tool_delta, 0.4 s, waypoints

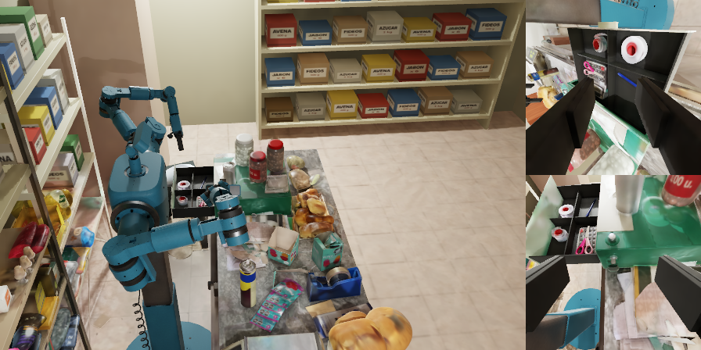R -175 1296 1677, -10 67 73, 100 6 8, 72. L -417 1318 2090, 21 74 -64, -8 67 74, 34. Camera 1530, 0 58 81, 100 0 0

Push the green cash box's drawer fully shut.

R500500500500500500501 L549526488511486489499
